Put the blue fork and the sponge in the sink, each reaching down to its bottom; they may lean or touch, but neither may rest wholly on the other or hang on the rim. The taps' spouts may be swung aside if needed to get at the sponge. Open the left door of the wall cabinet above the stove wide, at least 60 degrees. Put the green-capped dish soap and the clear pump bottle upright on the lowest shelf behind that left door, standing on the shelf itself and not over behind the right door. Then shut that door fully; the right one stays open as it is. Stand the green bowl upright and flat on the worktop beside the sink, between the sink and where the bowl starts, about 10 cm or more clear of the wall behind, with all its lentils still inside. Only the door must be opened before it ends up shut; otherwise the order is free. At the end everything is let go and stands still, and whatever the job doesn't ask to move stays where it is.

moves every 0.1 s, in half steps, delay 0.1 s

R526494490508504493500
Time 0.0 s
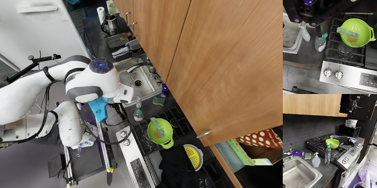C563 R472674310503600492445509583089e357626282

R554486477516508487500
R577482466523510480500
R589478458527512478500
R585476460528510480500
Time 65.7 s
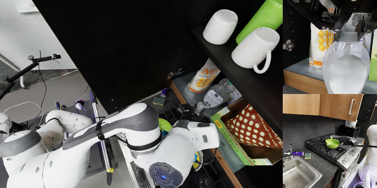C563 R560634302553555565423499564030e409628252

R567488529496506500490
R559492524
R556494524
R553492521
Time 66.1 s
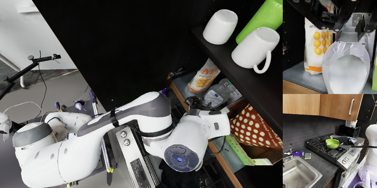C563 R568633309553557563424498565030e418626257

R551492518498504497490
R546492513498504497490
R541490507498506497490
R532494500500506496490
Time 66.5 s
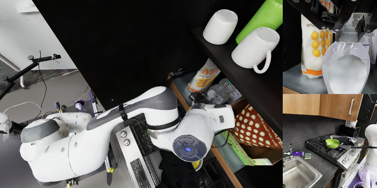C563 R572634314552557564423498564030e422626259

R527500494500506496490
R522506490498506497490
R521510488498506497490
R520514491498504497490
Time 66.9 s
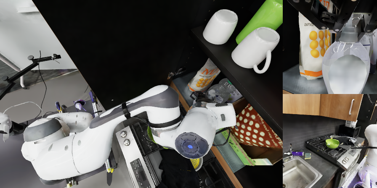C563 R574635315552557563424498565030e424626260

R518512492498504497490
R517508493499504494490
R517504493499504494490
R517500493499504494490
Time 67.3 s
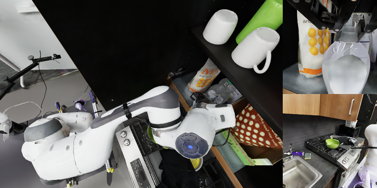C563 R574637314552557563424498565030e424626260

R514500492497504495490
R513500490
R511500491
R508502493
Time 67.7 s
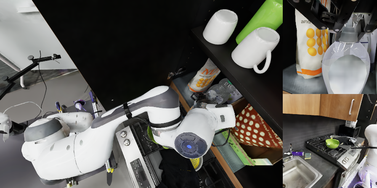C563 R575636314554556563425498566030e424626260

R505502497
R503502498
hold
hold
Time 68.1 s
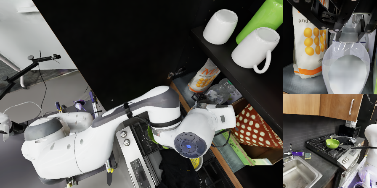C563 R576637313555556562426500567030e424626261

hold
hold
hold
R500498500502498499524
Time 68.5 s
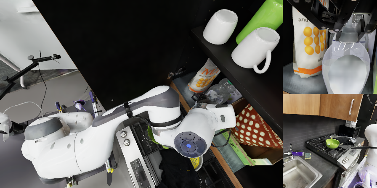C563 R576637313555557561425500567030e424626261

R500498500502498499525
R500498500503500501525
R500498500503500501517
R500498500503500501508
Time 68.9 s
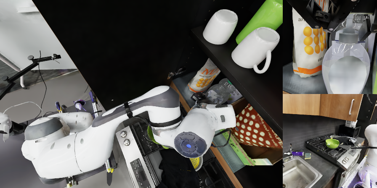C563 R576637313555557561425501567050e424626261

hold
hold
hold
hold
hold
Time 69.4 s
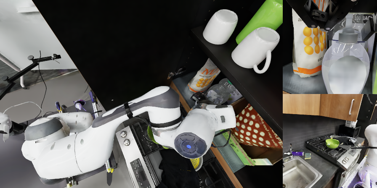C563 R576637313555556562425500567055e424626261

hold
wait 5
R479496479
R460492456
R455490452
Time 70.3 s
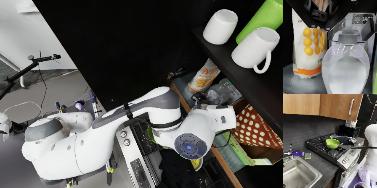C563 R576636312555556562426500567055e424626260

R438494441
R429498441
R418502438497494502500
R431506454497494502500
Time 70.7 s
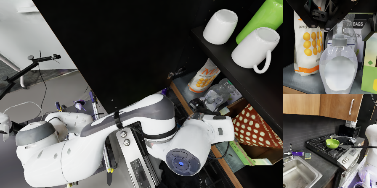C563 R570633303557555561427499568055e417626257

R423514460497492499494
R415522467497490499494
R402530467497488499500
R416526476496488497500
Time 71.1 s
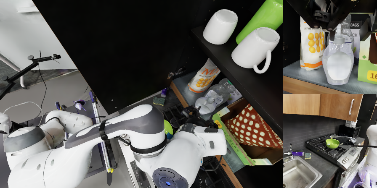C563 R561632295556555562427497568048e409628253

R410532481498488497492
R405538489501486497492
R394546490501486497494
R409540496501488497500
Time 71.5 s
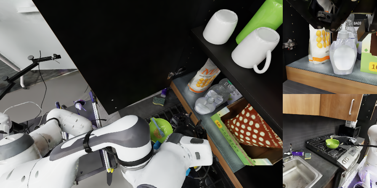C563 R551635291554554565425496566040e400631248

R403536494498488497491
R398534497497488499491
R388534496497488499493
R405530498496490500500
